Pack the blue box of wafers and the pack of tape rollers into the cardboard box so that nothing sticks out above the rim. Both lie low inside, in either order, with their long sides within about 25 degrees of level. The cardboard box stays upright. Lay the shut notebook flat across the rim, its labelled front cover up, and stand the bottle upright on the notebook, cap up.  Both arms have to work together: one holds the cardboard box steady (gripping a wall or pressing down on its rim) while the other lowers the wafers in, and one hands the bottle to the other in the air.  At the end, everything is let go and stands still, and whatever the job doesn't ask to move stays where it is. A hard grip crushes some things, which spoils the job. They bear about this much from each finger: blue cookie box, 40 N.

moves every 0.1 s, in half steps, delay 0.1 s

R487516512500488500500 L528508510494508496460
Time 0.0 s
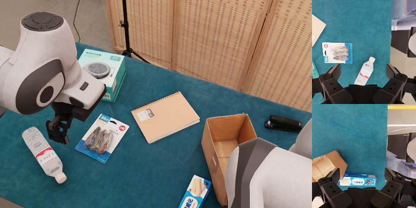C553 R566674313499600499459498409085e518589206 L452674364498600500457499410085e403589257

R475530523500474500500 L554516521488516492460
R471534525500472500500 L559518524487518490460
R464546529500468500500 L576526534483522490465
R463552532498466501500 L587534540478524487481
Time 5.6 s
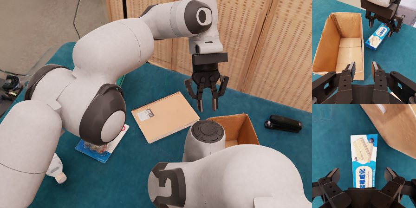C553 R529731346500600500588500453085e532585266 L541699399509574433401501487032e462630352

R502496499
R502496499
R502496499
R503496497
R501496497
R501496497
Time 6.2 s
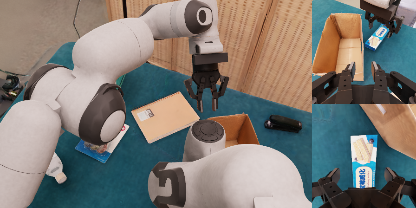C553 R530731346500600500588500453085e532585266 L541699399509574433401500487032e462630352

R501496497
R499496498 L500502504
R499496498 L500502504
R501510497 L503518497
R501522497 L506536487
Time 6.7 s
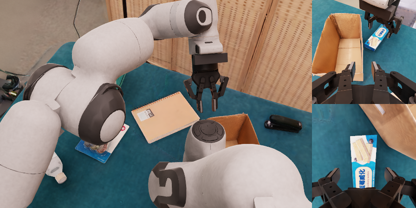C553 R530731346500600500588499453085e532585266 L540699399509574433401500487032e462629352

R503530497 L507548480
R502538495 L505552476
R502542495 L505544476
R500540496 L501530482
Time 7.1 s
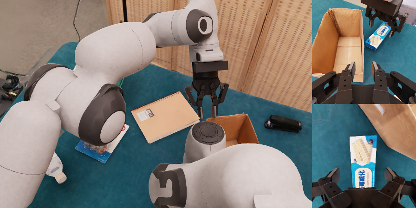C553 R530733346501600500588500453085e532586267 L541706396509574433401499486032e462629351

R501536497 L501520487
R501532497499498503500 L501514491501504497500
R501530497 L503514492
R502528499 L503516492
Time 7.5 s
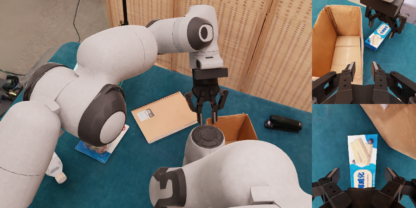C553 R530736345501600500588499453085e532587270 L541709394508574433401498486032e462628350

R502528499 L505520491
R502530499 L505522491
R502526499 L504516494
R502522499 L503508497
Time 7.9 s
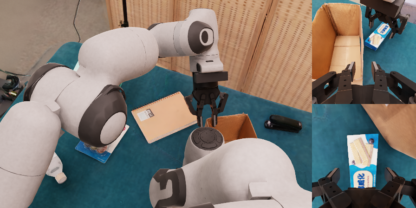C553 R530737345500600500588500453085e532587272 L541712393508574433401498486032e463628350

R504520500 L504504499
R503516501 L504500500502504495500
R503516501 L504500500502504495500
R504514500 L504500500
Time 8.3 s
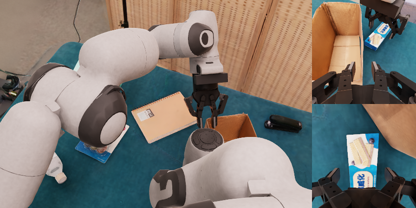C553 R530738345500600500588500453085e532588273 L541713392508574433401498487032e463628350

R504512500
R503506503
hold
R498498505
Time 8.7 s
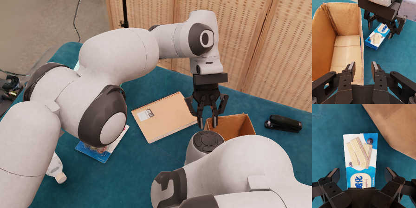C553 R531740345500600500589500454085e533589274 L542712392508574433401500488032e463627350

R495496504
R494496502
R494498500
R495498498
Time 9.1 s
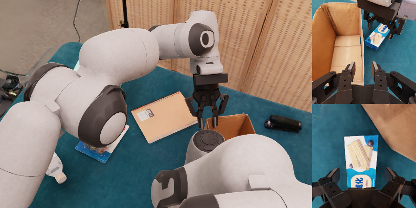C553 R531740346500600500589500454085e533589274 L542713392508574434401500488032e463627350

R497498497
hold
hold
hold
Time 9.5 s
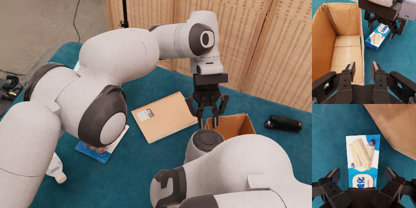C553 R530740346500600500589500454085e533589274 L542713392508574433401500488032e463627350

R501498497499500498460 L499500503500500500468
R501498497499500498460 L499500503500500500468
R501498497499500498460 L499500503500500500471
R501500497499500498460 L499500503500500500487
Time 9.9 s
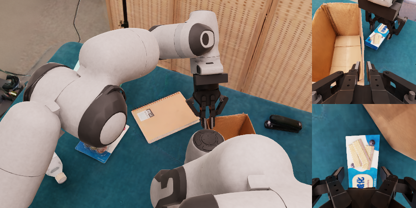C553 R530740346500600500589500454062e533589274 L542713392508574433401500488008e463627350

R501498497499500498460
R501500497499500498460
R501472497499500498460
R501446497499500498460
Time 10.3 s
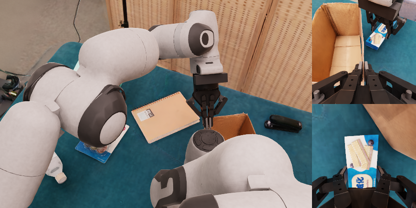C553 R530740346500600500589500454052e533588274 L542712392508574433401500488003e463627350

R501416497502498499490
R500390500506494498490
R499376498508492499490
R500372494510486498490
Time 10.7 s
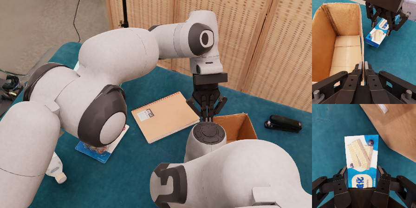C553 R530732346500600499589499455052e532586268 L542712393508574433401500488003e463627350

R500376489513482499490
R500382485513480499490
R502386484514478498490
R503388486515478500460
